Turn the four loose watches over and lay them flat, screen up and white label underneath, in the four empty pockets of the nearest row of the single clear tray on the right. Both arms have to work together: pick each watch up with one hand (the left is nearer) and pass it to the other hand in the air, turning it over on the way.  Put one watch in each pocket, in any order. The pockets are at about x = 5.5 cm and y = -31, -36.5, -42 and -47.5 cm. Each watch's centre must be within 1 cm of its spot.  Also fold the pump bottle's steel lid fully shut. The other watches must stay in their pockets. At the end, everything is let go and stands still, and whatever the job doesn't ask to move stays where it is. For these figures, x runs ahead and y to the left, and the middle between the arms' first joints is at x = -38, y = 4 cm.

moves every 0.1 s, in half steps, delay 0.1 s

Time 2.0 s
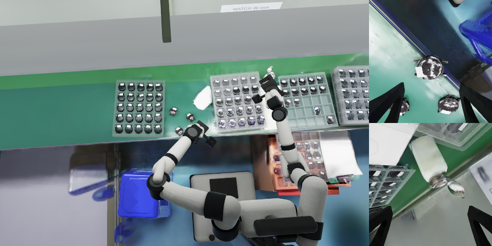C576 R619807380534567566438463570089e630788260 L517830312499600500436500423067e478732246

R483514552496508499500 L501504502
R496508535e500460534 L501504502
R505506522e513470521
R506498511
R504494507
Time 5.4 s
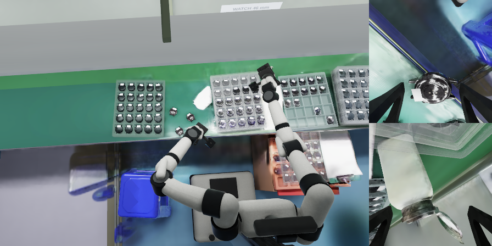C576 R621818398538569562443465574089e618763281 L518842313500600500436500423067e480740248

R525502479
R521498479
R515494481
R512496479
R516500478
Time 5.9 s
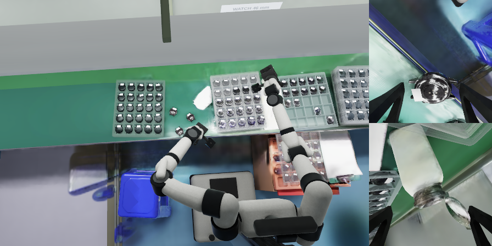C576 R625815394539568562444464575089e627770276 L518842313500600500436500423067e480740248

R516506476
R518508477
R516512478
R514514479
R511516482
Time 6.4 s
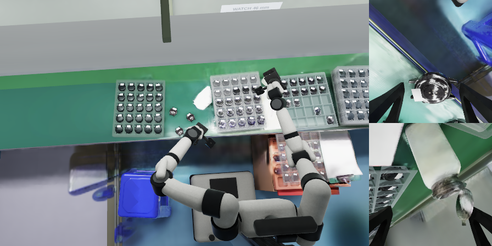C576 R629815390539568562444465575089e632775271 L518842313500600500436500423067e480740248

R510518484
R507520489
R506520494
R501518496
R500518494
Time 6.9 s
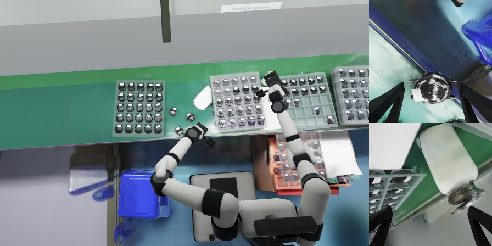C576 R630818387539569561444466575089e634777269 L518842313500600500436500423067e480740248

R498516494
R499514496
R499512496
R499512496
R499512496
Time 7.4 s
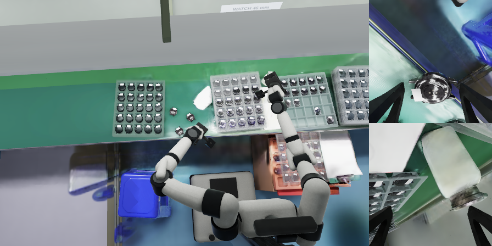C576 R630820387539569561444465575089e634778268 L518842313500600500436500423067e480740248

R499512496
R499512496
R499512496
R501510496
R501510496
R501510496
R501492491498502501481 L500500500500500500470
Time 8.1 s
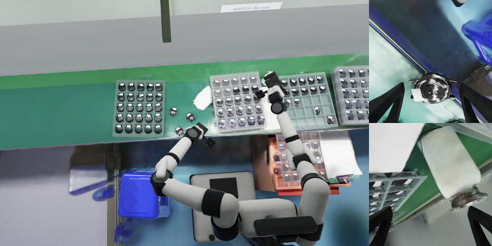C576 R630820387539568562444465575089e635778268 L518842313500600500436500423067e480740248

R504474486499502504481 L498500501500500500470
R505464477502510527490 L500500500500500500481
R509454476509518548500 L500500500500500500488
R516450476508526558500 L500486500500500500488
R512458471504526560500 L503472501500500500488
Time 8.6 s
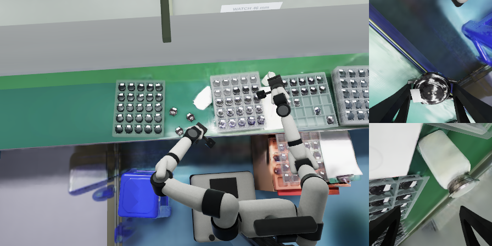C576 R630815382528574561458452577069e637782263 L518842313500600500436500423050e480740248

R504466467500526561500 L517444507497496490490
R497470465497524564500 L529424512495492483490
R494470466493524563500 L542424520491488471490
R497472465490524562500 L549432522489486464490
R493474464486522563500 L556446518485484459490
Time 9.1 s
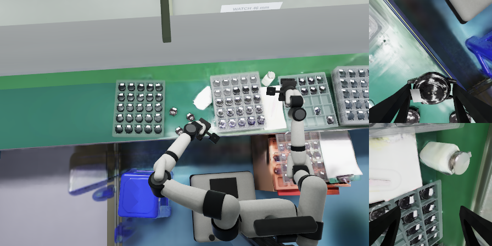C576 R632809373499584554505446584070e634789256 L526828315517599496441507419050e479736248

R491474465484520562500 L555456516485484461490
R491474465480518561500 L564464515485484459490
R487474466477516560500e498496507 L571468513484486457490
R487474466473516559500e513490508 L570472516485486459490
R491474465472514557500 L570472516485486459490
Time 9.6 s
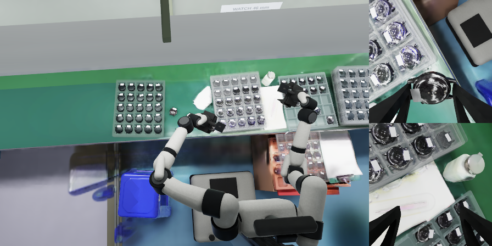C576 R628807363461582541542477588070e630791256 L541816321552585490458515411050e480739250

R497472470471512555500 L572474517484486457490
R497480465466508553500e594460498 L574474516484484457490
R497482465463506549500e586454500 L574478516484484457490
R492478469463504549500 L577478518484484457490
R489478472463502548500 L576478522486482456490
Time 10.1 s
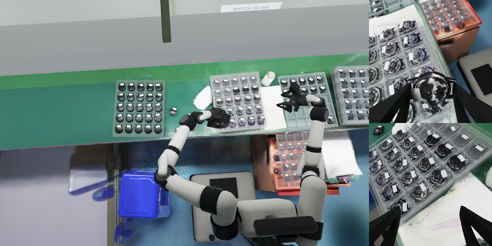C576 R625804353426563522548528583070e645785255 L558809326580559490476515404050e484749253

R482480470461498550500 L578478521486484456490
R478478469461496550500 L580480521486484456490
R478478471461498550500 L583480522486482456490
R470478472461494548500 L584480520486482456490
R466478473461492548500e526438528 L581482518487484458490
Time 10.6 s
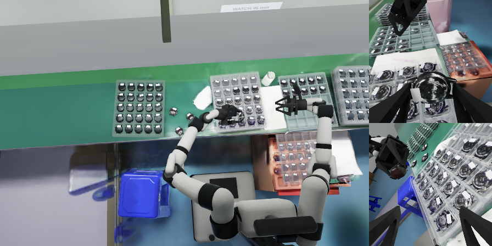C576 R617803343403525502521576562070e654775258 L579803332598522499497508400050e493764256

R461474477465492543500 L571484517489486464490
R461474483473494534500 L566486515490488468490
R441476487488496521500 L554490512494492481490
R426480484497498509500e503508491 L547494508497496490490
R432484490e503510489 L531496505
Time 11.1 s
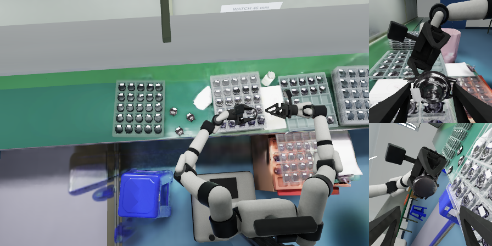C576 R606802337400500494498590544070e656769261 L593801335600501506506501400050e502774257

R443490493 L520500504
R469490501 L508504504
R476486503 L503504503
R487482506
R494484506
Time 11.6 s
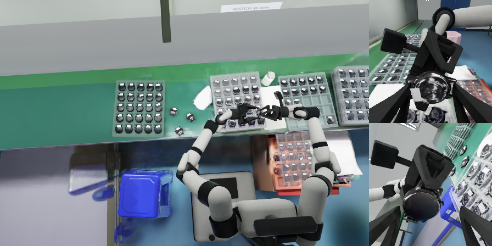C576 R596802335400500494498590543070e656772259 L596800335600499506506501400050e504775258

R498484507
R498482507
R499482509
R499482509
R498488507
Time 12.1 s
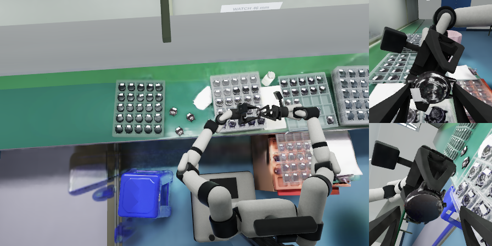C576 R596802335400500494497590543070e655772259 L596800336600500506506500400050e504775258

R499490504
R499494503
hold
hold
hold
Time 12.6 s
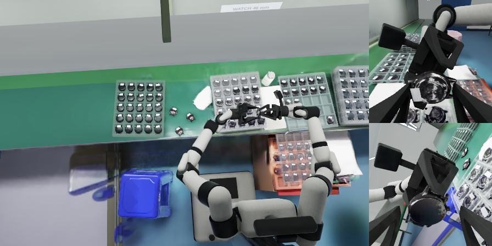C576 R596801335400500494497590544070e655772259 L596800336600500506506500400050e504775258

R500500500502500499466
R500500500502500499466
R500500500500500500478
R502502499500500500491
R502502499500500500492
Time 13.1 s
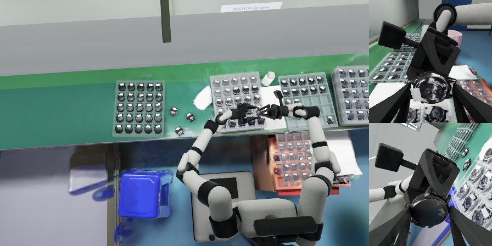C576 R595800335400500494497590544045e655772259 L596800336600500507507500400050e504775258

R502502499500500500492
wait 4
L499500498500500500519
L499500498500500500519
L498502501500500500516
hold
hold
